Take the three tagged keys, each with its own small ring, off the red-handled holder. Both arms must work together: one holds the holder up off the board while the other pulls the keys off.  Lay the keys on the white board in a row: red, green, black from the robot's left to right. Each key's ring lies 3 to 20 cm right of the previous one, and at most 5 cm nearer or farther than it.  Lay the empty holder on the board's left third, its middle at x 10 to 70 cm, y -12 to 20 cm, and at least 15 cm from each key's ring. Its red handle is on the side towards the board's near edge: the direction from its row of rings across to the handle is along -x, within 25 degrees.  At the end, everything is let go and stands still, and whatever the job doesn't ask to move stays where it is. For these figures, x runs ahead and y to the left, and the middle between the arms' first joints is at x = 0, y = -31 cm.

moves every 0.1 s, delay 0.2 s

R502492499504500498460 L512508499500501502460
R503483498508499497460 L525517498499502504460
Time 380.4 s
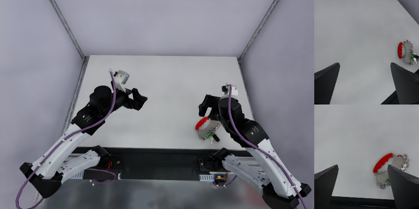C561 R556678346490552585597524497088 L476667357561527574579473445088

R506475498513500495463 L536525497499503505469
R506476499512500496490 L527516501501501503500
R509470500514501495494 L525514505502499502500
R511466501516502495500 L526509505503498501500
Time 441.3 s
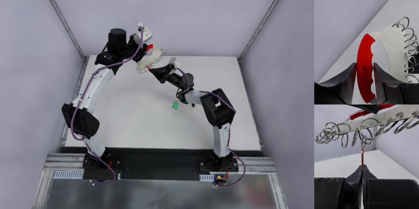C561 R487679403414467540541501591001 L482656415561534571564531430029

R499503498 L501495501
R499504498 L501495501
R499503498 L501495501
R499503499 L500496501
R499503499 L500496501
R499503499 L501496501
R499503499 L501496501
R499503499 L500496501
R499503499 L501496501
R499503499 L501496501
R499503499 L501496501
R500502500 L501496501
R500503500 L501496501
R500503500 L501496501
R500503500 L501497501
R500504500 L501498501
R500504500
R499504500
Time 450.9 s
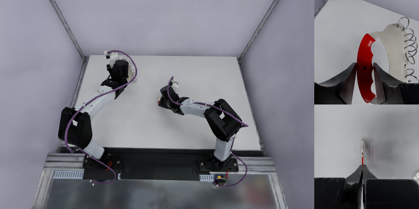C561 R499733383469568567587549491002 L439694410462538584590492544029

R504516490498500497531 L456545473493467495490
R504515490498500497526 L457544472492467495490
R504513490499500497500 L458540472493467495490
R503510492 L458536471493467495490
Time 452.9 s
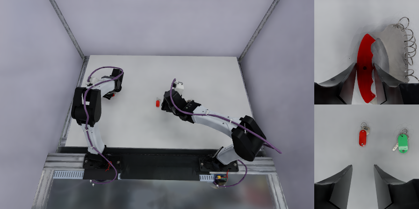C561 R509711368475564573595532505039 L411733397426562526519482596029

R519488487503496489500 L490512482492498505490
R517484488503496491500 L490512481492498505490
R516485490503497492500 L489511480492498505490
R515488491502497492500 L489510480492499505490
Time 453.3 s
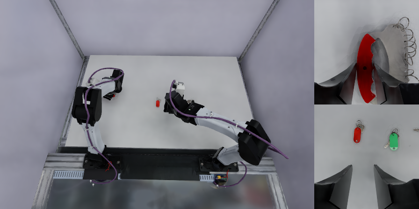C561 R512708365478564574597525508039 L411734397426562527519481596029

R513488491502497493500 L490510480492499505490
R512487492503497494500 L490509480492499505490
R511485492503497494500 L490509480491499505490
R510486494503498495500 L489509480491499505490
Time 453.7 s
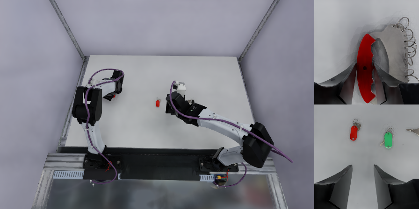C561 R514707363479564574598520510039 L411735397426562527519480596029

R509489496502498496500 L489508480491499505490
R507491497502499497500 L489508479491499505518
R506490498 L489507479490498505518
R506490498 L490507479490498505517
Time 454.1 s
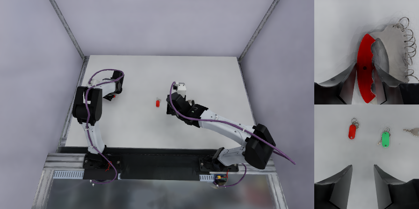C561 R515706362480564574598517511039 L411736398426562528519480596029

R506490498 L489507478490498505500
R505491499 L490506480490499505500
R503493499 L491504482492499505500
R501497501 L494502487494499504500
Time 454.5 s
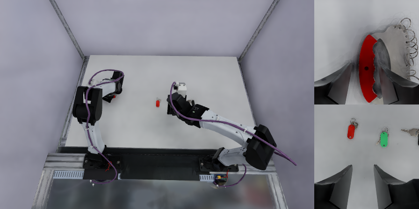C561 R517704361481563575598516512039 L410737396425562525518482597046

L496502490495500503500
R498498501 L498502494497500501500
R498498502 L500501498
R498498502
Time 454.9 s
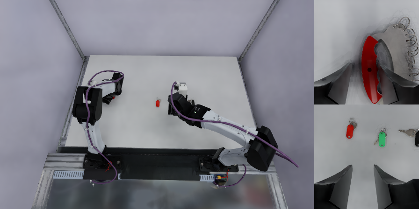C561 R517704361481563575598514513039 L408737393423560522518488598046

R498498502
R498499501
hold
hold
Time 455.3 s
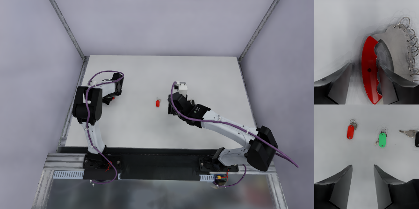C561 R517703361481563575598515513039 L408737393423560521518488598046

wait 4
L503491502
L505481503
L507471503
L510461506
L514451508504500499500
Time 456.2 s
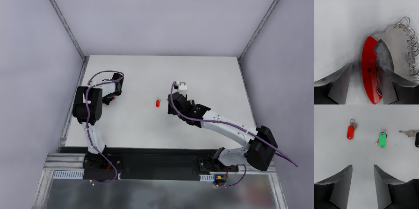C561 R517704361481563575598515513039 L408736391422560519518492598046

L516444507505500499500
L522433504506501498500
L524424502506501499500
L518438500505500499500
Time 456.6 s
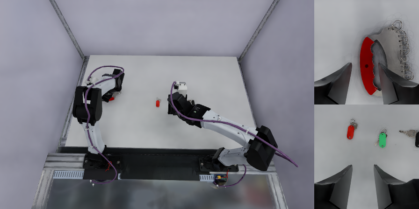C561 R517704361481563575598515513039 L410727393422560518517493598046

L512457498504500499500
L505476495
L503484497
L503484501505500499500
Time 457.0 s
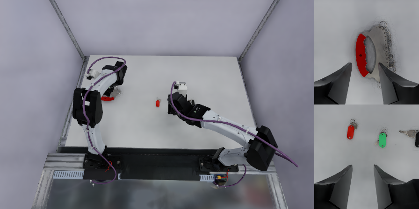C561 R517704361481563575598515513039 L414715393423561519518492598046

L504483503506500499500
L504484504506500499500
L504486504505501499500
L503490505504501499500
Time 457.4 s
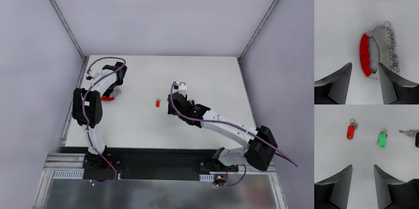C561 R517704361481563575598515513039 L414714392423561519517492598046

L501496503
L500500502
L500502502
L500502502
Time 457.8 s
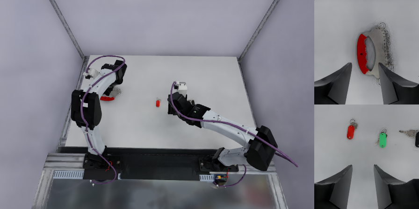C561 R517704361481563575598515513039 L415711392423560521517488598046

L500501502
hold
hold
hold
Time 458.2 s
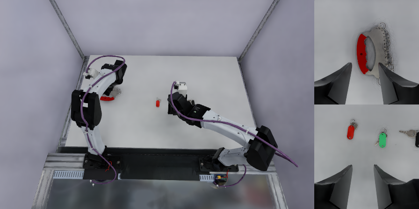C561 R517704361481563575598515513039 L415711392423560521517488598046

hold
hold
hold
hold
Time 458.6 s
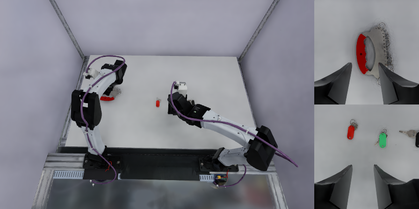C561 R517704361481563575598515513039 L415711393423560521517488598046

hold
hold
hold
hold
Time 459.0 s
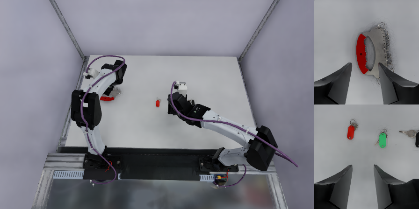C561 R517704361481563575598515513039 L415711393423560521518488598046

done
